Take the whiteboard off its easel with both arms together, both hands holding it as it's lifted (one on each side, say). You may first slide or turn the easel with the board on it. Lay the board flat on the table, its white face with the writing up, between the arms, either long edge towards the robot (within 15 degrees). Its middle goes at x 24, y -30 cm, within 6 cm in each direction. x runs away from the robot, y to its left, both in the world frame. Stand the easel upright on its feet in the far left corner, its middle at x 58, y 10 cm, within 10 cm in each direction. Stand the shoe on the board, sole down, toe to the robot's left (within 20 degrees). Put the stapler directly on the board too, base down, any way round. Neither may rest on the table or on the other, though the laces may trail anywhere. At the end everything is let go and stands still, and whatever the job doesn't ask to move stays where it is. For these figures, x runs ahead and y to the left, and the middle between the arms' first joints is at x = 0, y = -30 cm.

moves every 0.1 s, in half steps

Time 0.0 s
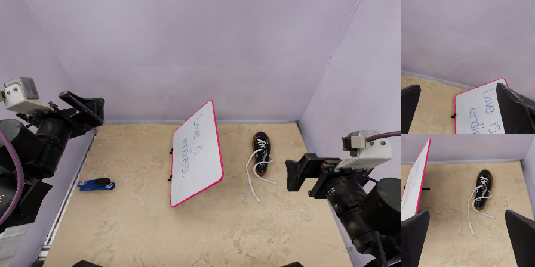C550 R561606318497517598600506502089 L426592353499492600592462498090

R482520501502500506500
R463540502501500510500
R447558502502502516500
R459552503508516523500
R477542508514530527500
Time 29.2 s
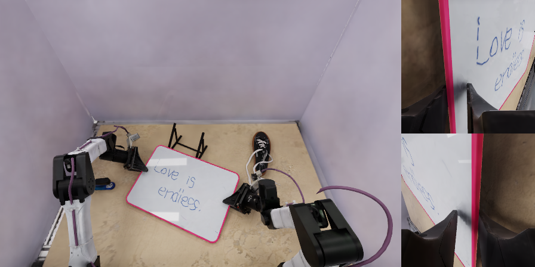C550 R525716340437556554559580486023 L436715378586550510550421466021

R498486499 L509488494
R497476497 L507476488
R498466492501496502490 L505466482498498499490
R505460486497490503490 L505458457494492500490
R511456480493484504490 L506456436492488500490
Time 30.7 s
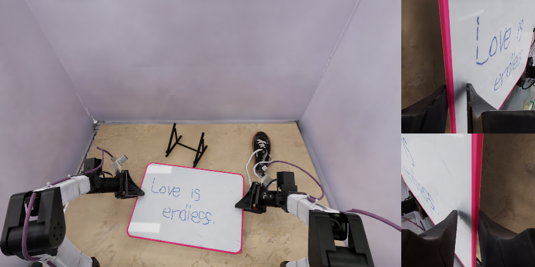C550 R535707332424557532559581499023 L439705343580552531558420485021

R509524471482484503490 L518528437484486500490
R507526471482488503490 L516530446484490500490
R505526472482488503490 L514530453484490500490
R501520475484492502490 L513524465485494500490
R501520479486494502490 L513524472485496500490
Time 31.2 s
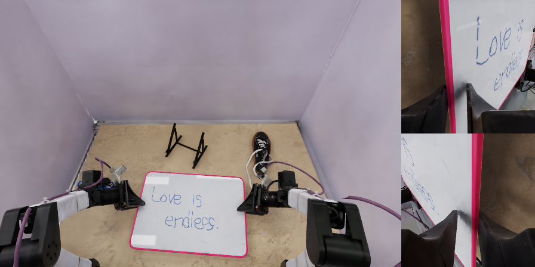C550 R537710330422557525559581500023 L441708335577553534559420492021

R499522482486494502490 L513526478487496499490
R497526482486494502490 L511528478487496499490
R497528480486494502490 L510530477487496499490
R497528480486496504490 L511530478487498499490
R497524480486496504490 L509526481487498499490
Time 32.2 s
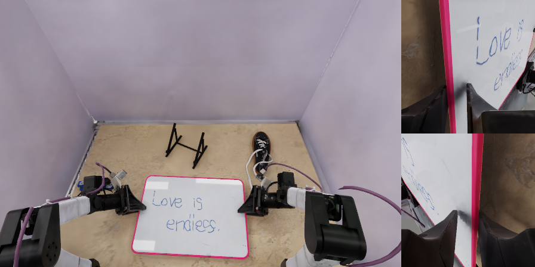C550 R538714330421557523559581501023 L441712333577554535559420495021

R495510481486498504490 L508514490489500499490
R495510481488498503490 L508514490489500499490
R495510481486498504490 L508514490489500499490
R495510481486498504490 L508514490489500499490
R495510481486498504490 L508514490489500499490
R495510481486498504490 L508514490489500499490
R495510481486498504490 L508514490489500499490
R495510481486498504490 L508514490489500499490
R499512482486498495514 L506520490491500505514
R503516481486498487512 L504526491490500509514
R513516480485500475512 L495530491491500521514
R523514479485500467500 L477534498494496533500
R527492478486502462500 L460520505497492544500
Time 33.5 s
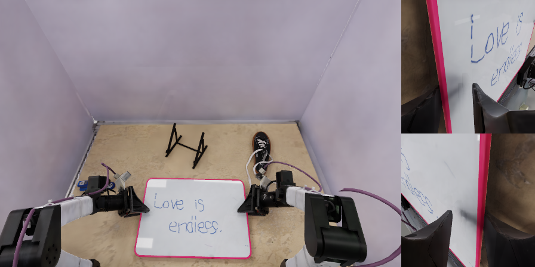C550 R539715330428565523567574502035 L444713330576558530561421495034

R534478479485502459500 L450506514502492555500
R538460488484506457500 L449480534507492558500
R540448495480508456500 L455460556512494559500
R548446518479512454500 L467452584517496555500
R556454532479516452500 L478454603520498553500
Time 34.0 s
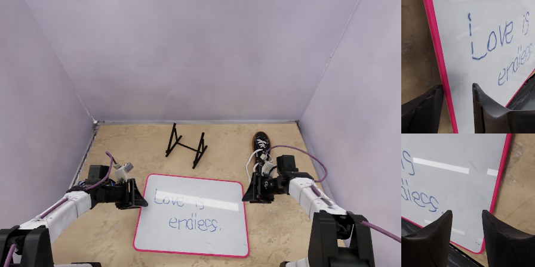C550 R544701339445578530582557505035 L443703335562571533577438489034

R562476537477520454500 L483468612521498546500
R561498535474520457500 L484482616520496542500
R560518531471520460500 L480502611515492540500
R559524534473520462500 L478512611515492540500
R561520542477518461500 L480508617519494538500
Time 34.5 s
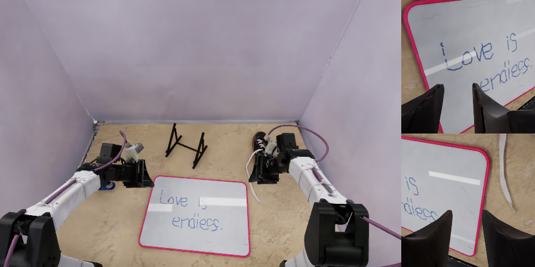C550 R552694354464586535592539498035 L449695351555574538583449478034

R561518548481518462500 L481504623523494539500
R562522552481518462500 L480506626525496539500
R563528549481518462500 L482508627527496538500
R563530549481518462500 L481510627527496538500
R551532521481516470500 L471516601520492534500
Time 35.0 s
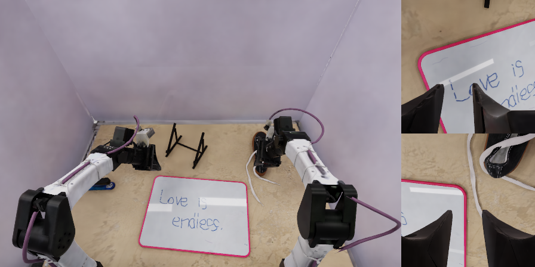C550 R559691370482590540597523492035 L454691368550575544587461468034

R549532520481516470500 L472516603521492534500
R551534519481516470500 L473514609521492534500
R554530539485516467500 L480512626526494536500
R551534536483514469500 L484512633526496536500
R549536520482514472500 L481516629527496538500
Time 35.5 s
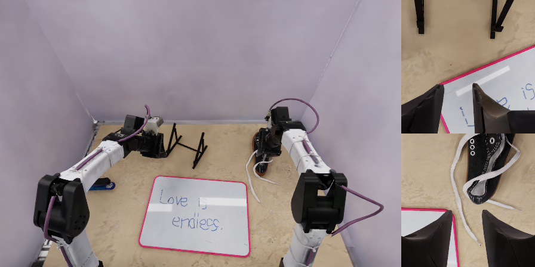C550 R565690382496590544599511487035 L458689383545574550588472461034

R543536507481514476500 L478516624526494536500
R537536492480512479500 L469520601521492534500
R531536483481510482500 L466520590519490532500
R525536477480508487500 L465522584519490530500
R522536473480508489500 L467520584518490528500
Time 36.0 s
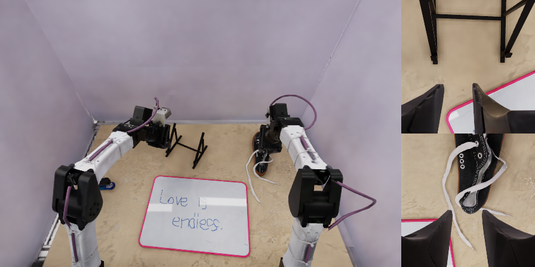C550 R567690385502590544599506484035 L461688395542573555588483456034

R520536474480508489500 L465522578516490527500
R520536474480508489500 L463524570513488525500
R520536476480506489500 L461524564513488525500
R517534477481506491500 L461524562513488524500
R514524482486504493500 L462524560513488524500
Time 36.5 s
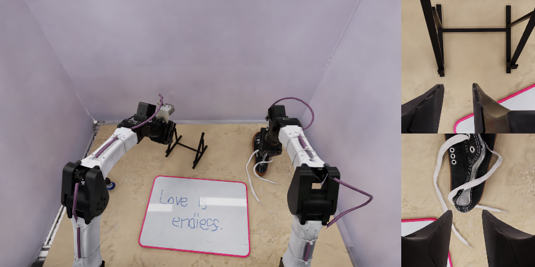C550 R569695383506593537598501482035 L463687400540572556588488454034

R508508490493502498500 L462524560513488524500
R503496497 L460524560512486522500
R501492504 L461526554512486522500
R501494504 L457526549510486520500
R501494504 L456526545510486520500
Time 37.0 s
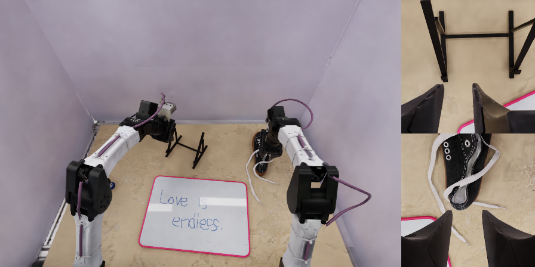C550 R570695382507593535598499481035 L463687402539572557588490453034

R501496502 L458526543509486518500
R501496502 L458526543509486518500
R501496502 L458526543509484518500
R499496502 L459522540509486516500
R499496502 L466512534510486514500
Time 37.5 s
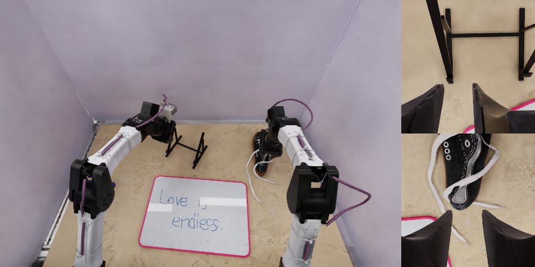C550 R570695382507593535598499481035 L462691405535574558589494454034

R497496503 L474496526511490510500
R499496502 L479486520510492506500
R497496503 L485488514507494502500
R497498503 L491490506
R499496502 L496492501
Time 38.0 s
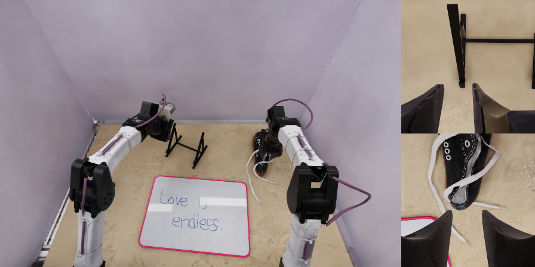C550 R570695382507593535598499481035 L459691408529572562590500457034

L501494498
L505496495
L503496495
L503496495
L503496495
L503496495
L501496496
L501496498
L501496496
L501496498
R500512506500504500540 L507506504499500498516
R500528515500506500540 L511514511499502498516
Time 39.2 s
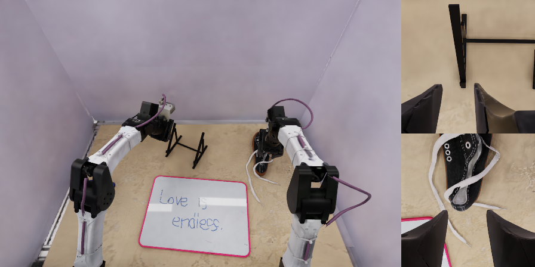C550 R570695383507593536598499481060 L459691408529572563591500458044

R502548524499508498540 L518526522499502498512
R504570532498510499516 L523536533
R505590534496510499512 L527556540
R508606531492510500500 L525574539494500500500
R508588523493508498500 L521572525492500500500
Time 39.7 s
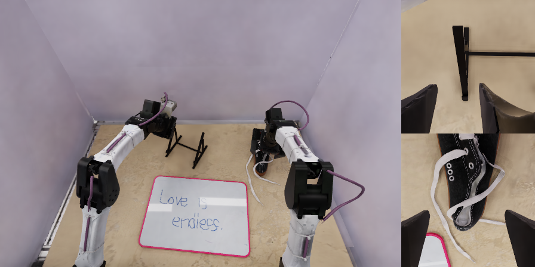C550 R570702388507592538598501479089 L460693414530570564591500458050

R509578518493508498500 L522562519492500500500
R508570514495506497500 L521550517
R509574512493506498500 L522544519
R508570506491506498500 L519548509494502502500
R507570502489504499500 L518554504490502503500
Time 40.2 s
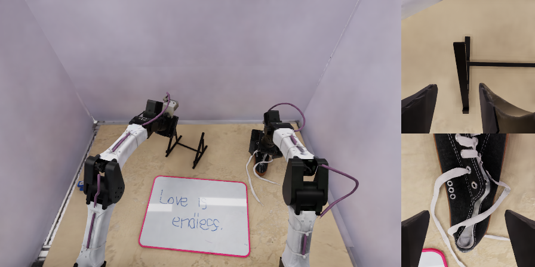C550 R570707392507592539598501478089 L462695418530570565591500458050

R506566500489504499500 L517556502490502503500
R508564500491504498500 L518552504492502502500
R508562500491504498500 L517554502490502503500
R508562500491504498500 L515554502490502503500
R508564498491504496500 L518552504492502502500
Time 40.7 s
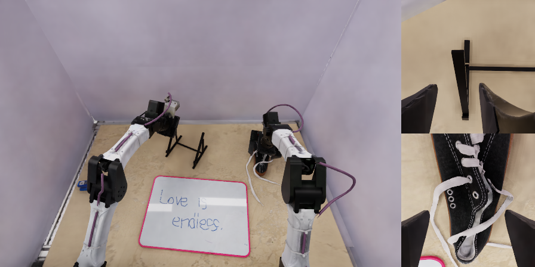C550 R570710393507591540598502478089 L463697420530569565591500458050

R509564495489504497500 L514552498490502503500
R509558494489504497500 L513550494490502503500
R508552492489504497500 L513546494490502503500
R508548492489504497500 L513544494490502503500
R508546492491504498500 L512544492490502503500
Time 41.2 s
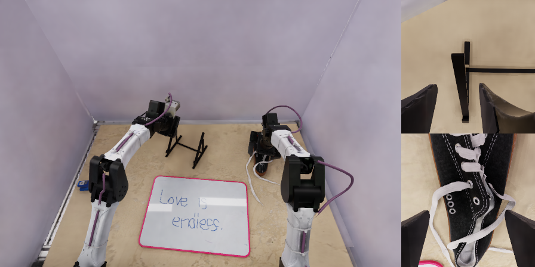C550 R570713394507592539598501478089 L463698421530569565591500458050

R508546492491504498500 L512546492490502503500
R508540492491504498500 L510544489490502503500
R508528490493504498500 L506532492492500502500
R508514492495504497500 L501512498
R505504495 L499496502
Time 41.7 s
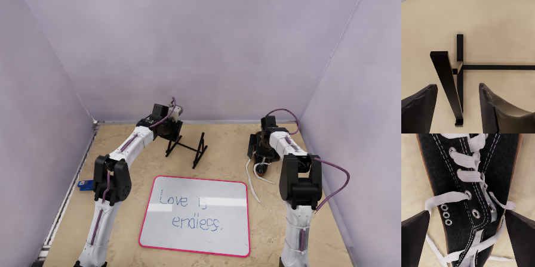C550 R570718393509593536597500477089 L465705419530574561590499457050

R505502495 L497488505
R502502493 L497490505
R502502493 L497492503
R502504493 L497492503
R500502494 L497492503
R500502494 L497492503
R501502496 L497492503
R501502496 L499494502
L499494502
L501494502
L499494502
L501494502
L501494502
L501494502
L501494502
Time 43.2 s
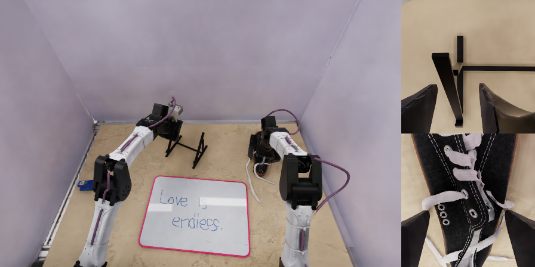C550 R571718393509593536597499476089 L465705419530573561590499457050

L500496500
L500496500
L500496500
hold
hold
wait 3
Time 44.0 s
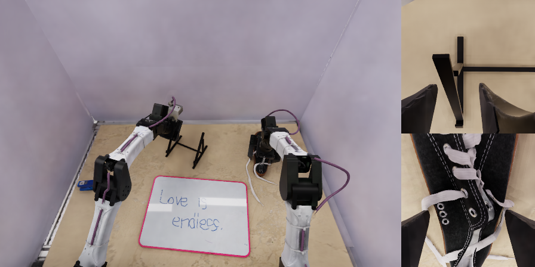C550 R571718392509593535597499476089 L465704420530573562590499457050

R501500502500500500460 L499498498500500500460
R501498502500500500460 L499498498500500500460
R501498502500500500460 L499498498500500500461
R499498502501500502460 L499498498500500500488
R499498502501498502460 L499498498500502500490
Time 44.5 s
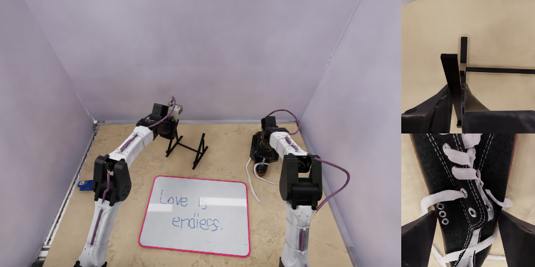C550 R571718392510593535597499476071 L465704420530573562591499458012

R499498502501498502460 L499500498500502500490
L500500500500502500490
R499494502
R499490502
R496472499
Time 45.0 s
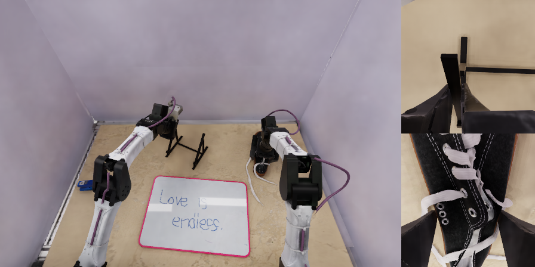C550 R571718392510593535597499476071 L465704420530573562591499458012

R495454497
R487432491502490501490 L502494499
R478410487504482501490 L502490499
R465400485511468501490 L489478499
R452390476513456503490 L479464497500500500490
